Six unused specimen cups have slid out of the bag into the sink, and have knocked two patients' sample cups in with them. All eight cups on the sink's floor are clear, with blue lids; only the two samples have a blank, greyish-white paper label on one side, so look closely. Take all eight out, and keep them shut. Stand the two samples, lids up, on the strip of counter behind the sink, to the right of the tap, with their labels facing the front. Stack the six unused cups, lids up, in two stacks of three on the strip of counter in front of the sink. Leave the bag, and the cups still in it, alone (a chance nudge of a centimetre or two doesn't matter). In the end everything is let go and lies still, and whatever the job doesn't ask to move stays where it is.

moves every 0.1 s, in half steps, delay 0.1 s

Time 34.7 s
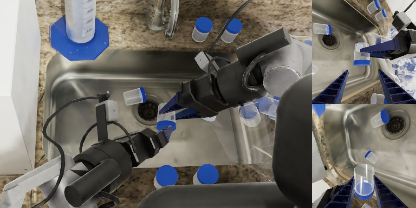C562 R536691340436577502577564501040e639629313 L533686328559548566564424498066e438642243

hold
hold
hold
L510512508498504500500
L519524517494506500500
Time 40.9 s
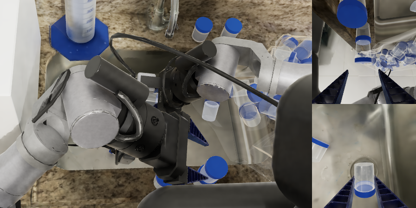C562 R532717362460590516500483598040e613627323 L552665303576564493509500600066e455656269

hold
R517474481488518505490 L498506498510492490500
R536450460475536511490 L496514496521484479500
R556430448465548516490 L487520485529484473500
R559420435459554520490 L481518481533484469500
R563412437455556518490 L453500474539494476500
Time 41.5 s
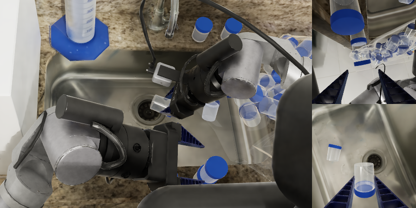C562 R540706353455589510530505595040e625623321 L550667302585551511499479598066e454658247

R561410437453554518490 L427482469543504482500
R561410441451554518490e590476454 L405466468554512494500
R563412439447554516490e587476446 L393460465560514505500
R561414439443554515490 L392460461573516519500
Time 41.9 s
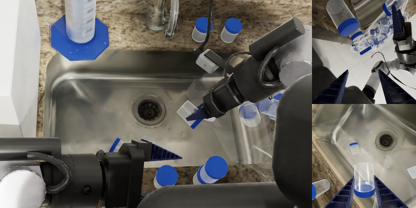C562 R553687339446584498562542566040e645616312 L535661295591535521502444583066e454651220

R561416437443554513490 L392464461583514528500
R561422429437556511490 L397476465588512536500
R559424425431558511490 L399490473590508542500
R549434426426560509490 L403502482586504544500
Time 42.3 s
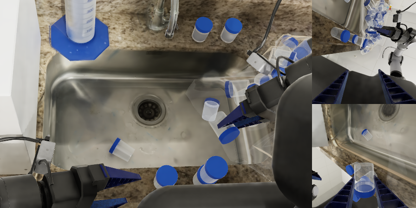C562 R565670324434574485573568510040e661607298 L513655287587537533528409531066e460644205

R537440426422564508490 L400514489582502546500e566496457
R515454435422564508490 L408518494572500545500e554490466
R497466444422564508490 L414522494566500547500
R474480457421562512490 L430522499552498540500
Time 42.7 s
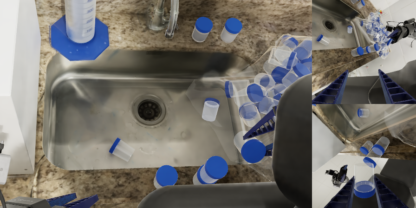C562 R570657309420557482555557439040e669596283 L494658284575540553559423475066e473643197

R459492466421558512490e509506472 L444518501541498532500e527492485
R453502476429548515490e509534484 L470508503521498515500e503472478
R451504484441538515490 L490504498
R464518490457526512490
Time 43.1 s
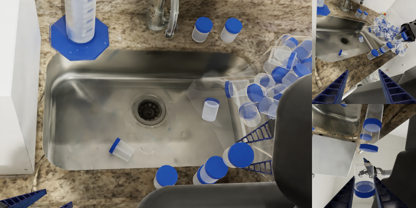C562 R561655304409540489519516403040e671597278 L485661284567539563572444459066e479642194

R476526493474516509490 Le491476488
R488520499486508503490 Le491478488
R498508500
hold
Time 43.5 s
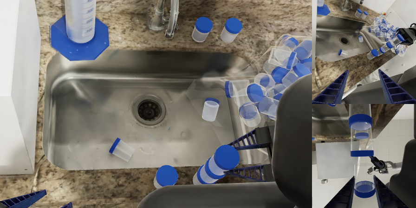C562 R556658303406534492508500400040e671604278 L485661284567539563571443459066e478640192

hold
hold
hold
hold
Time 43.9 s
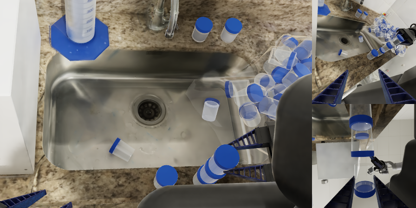C562 R557659303406534492508500400040e671605278 L485661284567539563572443460066e478640192

hold
hold
R504510502
R508520504502500502490
R506518502
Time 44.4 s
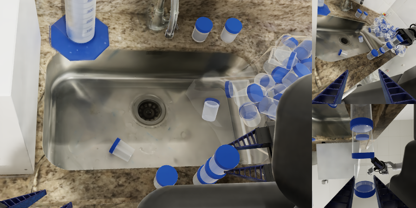C562 R557660303406534492509500400040e671605278 L485661284567539563571443459066e478639192

R502512500
R500506500500500500526
R500502500500500500526e503518488
R504498500500500500518e503512484
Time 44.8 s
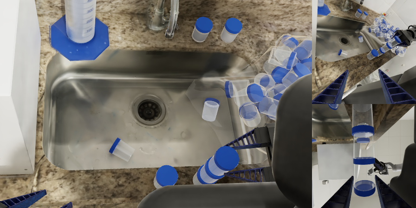C562 R558662303406533492508501400055e671607277 L485661284567539563571443459066e478639192

R510494502
R524492503
R536488506
R546486506
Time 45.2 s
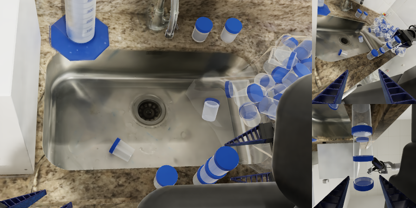C562 R561661303406533492509500400065e672606275 L485661284567539563571443459066e478639192

R550484506e505468476
R506462508496490496490e500490500
R462438508494480494490
R427430513500474492494
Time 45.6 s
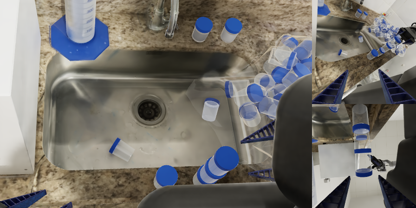C562 R566655305407535487513497401059e672602275 L485661284567539563571443459066e478639192

R415442514501474486500
R409466524507474480500
R408494534513476475500
R412538548524480465500
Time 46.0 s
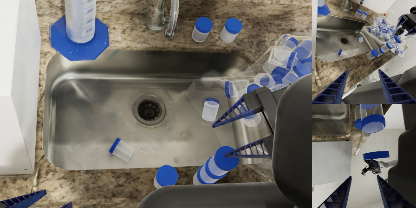C562 R549647309417547471530494405056e663608293 L485661284567539563571443459066e478639192

R419574556530482459500
R434596553534486457500
R446608550536490458500
R456616542536490456500e389504561
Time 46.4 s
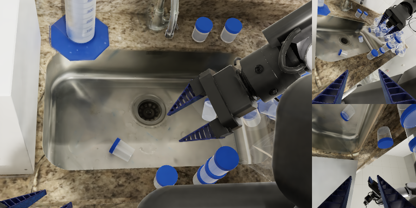C562 R534663320438575477540505408056e642609316 L485661284567539563571443459066e478639192

R460620536538492456500e384514549
R467622531540490456500
R477626527540486454500
R498626534544482448500
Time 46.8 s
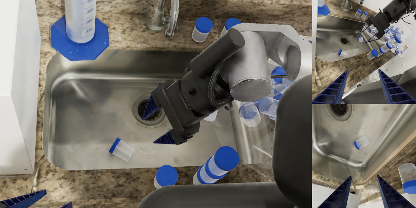C562 R526689328468595499549516414056e617611325 L485661284567539563571443459066e478639192

R518624539545476444500
R552606550539468440500e389538483
R579588560535462438500e415542476
R599562563525462443500
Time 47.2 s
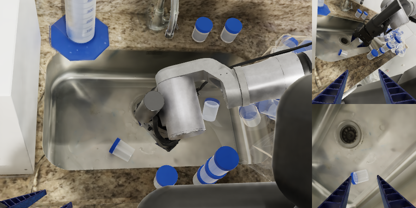C562 R533713337506596527573514433056e592616325 L485661284567539563571443459066e478639192

R611544559514460447500
R617526567508464448500
R615520561502466452500e520536495
R600514555500472462500e534540496
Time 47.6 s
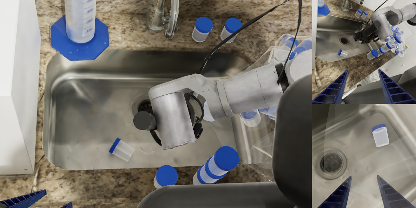C562 R556721351532585542590487459056e587620323 L485661284567539563571443459066e478639192

R588516538497480470500
R561512531499484478500
R547512524499492486500e524526495
R521508513498496494500e520524495
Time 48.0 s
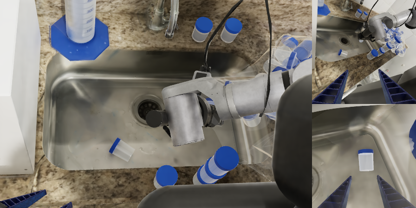C562 R572724359542578547591467473056e591625322 L485661284567539563571443459066e478639192

R508504500
hold
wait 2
R503514512
R513530523500502502500
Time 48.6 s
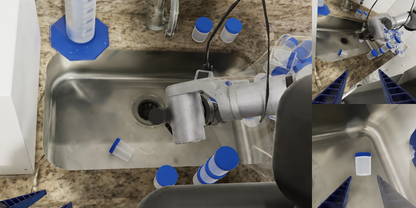C562 R575725360543577546590466474056e594628322 L485661284567539563571443459066e478639192

R519538523
R521538521e507540482 Le492484492
R513526515e507536484 Le490480492
R508518502
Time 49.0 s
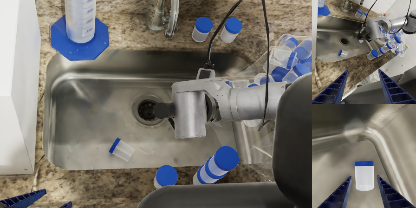C562 R578732365543577546590466473056e594633320 L485661284567539563572443459066e477638191

R500508502500502500472
R496506500500500500472
R496504500500500500484
R496504498500500502488
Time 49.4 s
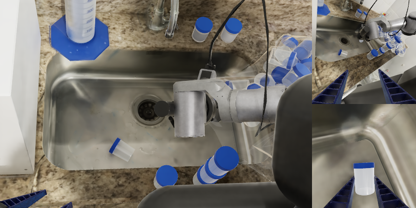C562 R579733366544577546590466472041e594635319 L485661284567539563571443459066e477637191

R486492495500498504488
R474480491500496504488 Le492486496
R437474481498494510490e496496502 Le492486494
R407476472495490514490e486502497
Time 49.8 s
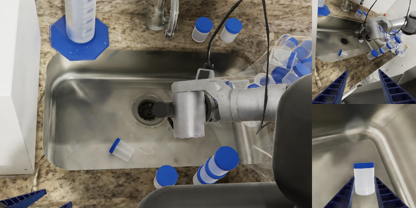C562 R575730365541578547591468474041e594634319 L485661284567539563571443459066e476636190

R382484461493486520490 L526494503488502489500
R372488456491482522490 L552490506477504477500
R370484456487478525490 L591492520464504464500
R368482454483472527490 L615496533452502456500
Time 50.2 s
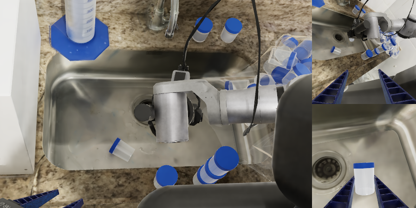C562 R552727357525585545597479486041e591633319 L492660286572538558563430468066e472635192

R394464457472460533490 L624500550444500451500
R418448456462450538490e573480523 L619508565438496451500
R471434473464444540490e615478521 L606518581436486455500
R497432470466438541490 L594526590436478461500
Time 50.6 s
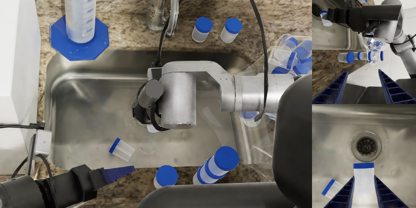C562 R533719348491596527598504521041e599629321 L515662298582534547534406509066e457638203

R521434477478434537490 L582532588441470471500
R521438477488432538490 L574538583447466480500
R527448471502430538490 L571536571451466488500
R527452471512428541490 L567538569450466496500e532576600
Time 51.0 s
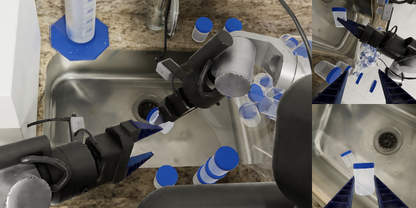C562 R537706342458591499569532564041e622625321 L529669316577540550510415552066e449647223

R530460467520430539490 L555540563442468507500e544582636
R529462469526434543490e574526451 L545542558431470517500e548568680
R531470469526444539490e568530447 L526536545435478525500e539536694
R529474473526452537490 L509532532441486529500e532504684
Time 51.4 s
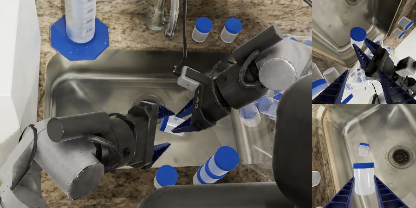C562 R543698336437576485516531593041e638627313 L537678326564564542501444583066e455659246

R521480479523466529490 L505520518467498521500
R517486485517478523490 L506524508479502513500
R506492490507488512490 L504518500488502507500
L502508498
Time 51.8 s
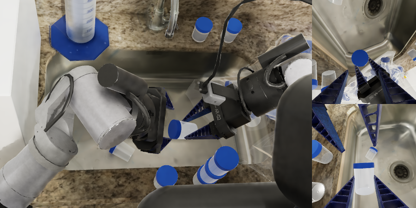C562 R548694332428566480488517598041e647630306 L538683330552581527504466594066e460659271

L502504494
R498496502 L502504494
R498496502 L502504496
L500504496
L500502498
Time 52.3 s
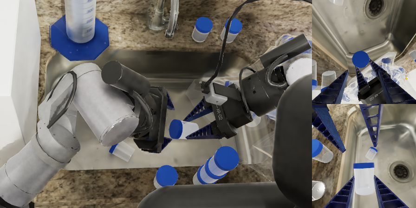C562 R548694332427565479488517598041e647630306 L538683330552582526504467594066e460659272

hold
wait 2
L504512498500500496500
L510520498
L516532499500496496500
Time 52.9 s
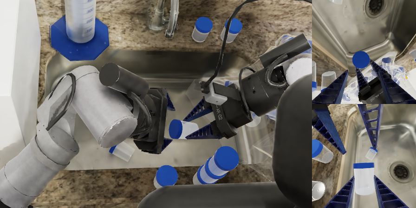C562 R548694332427565479488517598041e647631306 L539685330553581526504467594066e460659270

L522536503
L524540503
L524536509
Re498512494 L516524507498500498493
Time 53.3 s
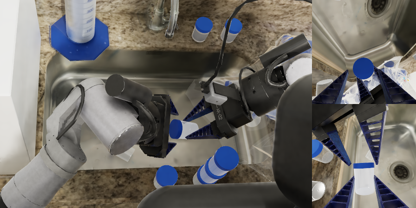C562 R548694332427565479488517598041e647631305 L543692331554580527502466594066e463662267

Re498514492 L510512502498500498493
L504506502500500498469
L504504500500500500473
L500502500500500500484
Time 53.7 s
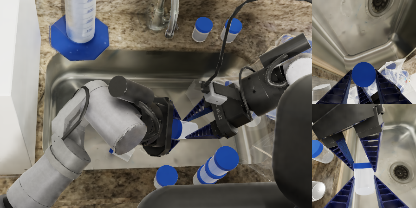C562 R548694332427565479487517598041e647632305 L545695332555579527502467594047e464663267

L500502500500500500489
L500500500500500500489
L500500500500500500489
hold
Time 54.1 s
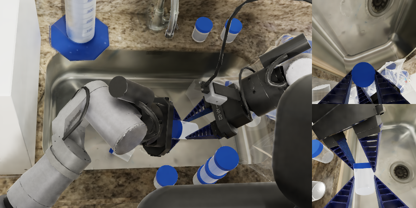C562 R548694332427565479488517598041e647632305 L545695332555579527502466594044e464663267

hold
L496498502514512509490
L490496504529522517490
L488498507549542530490
R502504498 L487502511562556541490
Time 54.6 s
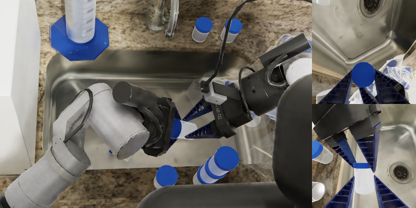C562 R547693332427565480488517598041e646633305 L544694332551579532517453587045e462661268

R502504498e498512494 L489504514568562549490
R502504496500500500489e498514492 L489502516570566553490
R500502494500500500527 L491498514566568553490
R498498494500498500532 L493492512566570553490e475474513
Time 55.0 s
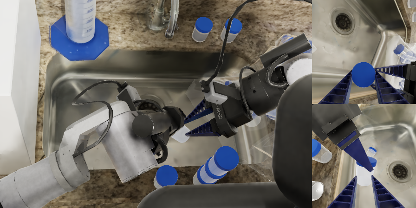C562 R548694332427565480488517598037e647633304 L541696335542576550569438537044e455656271

R512486505500500500521 L502484500564574551490e470472505
R524478511500500500505 L504482496560574547490
R539464516 L504468490560578543490
R547454518 L505456484560582541490
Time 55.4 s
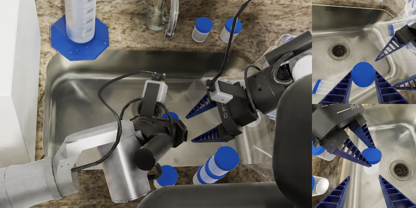C562 R552691332427565478487518598063e648632304 L541692336546566560589469466044e448646274

R517470513476524489491e502494502 L507432472552588538490
R482490501449546480491e473508521 L508412462544592540490e448358540
R454500494435554475495 L504406454527584531490e464344538
R450510494429560469500 L503414444509572524490
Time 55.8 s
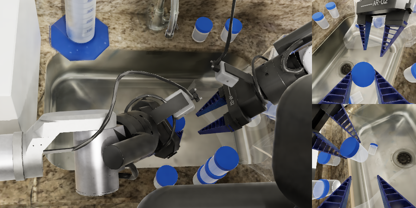C562 R553686333430567478513543589056e647630306 L542679329564563545550511414044e437623279

R446514492432562465500 L493430434497560520490
R448516492434564463500 L490444419489554518490
R446516492438566461500 L484466409483548513490
R448518492440568459500 L482482407479542511490
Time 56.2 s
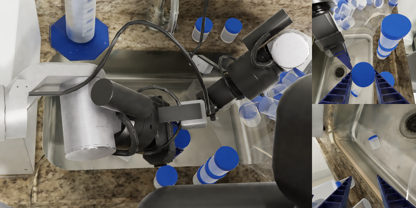C562 R542689331437573473562568538056e636629314 L540668313567573513508510401044e435600283

R448518494444570459500e445508522 L487506439484524507490
R450520496446572458500e443510517 L493522470492512504490e500524504
R452520492450574458500 L499518484496506502490e500522502
R456524496454574456500 L502502496
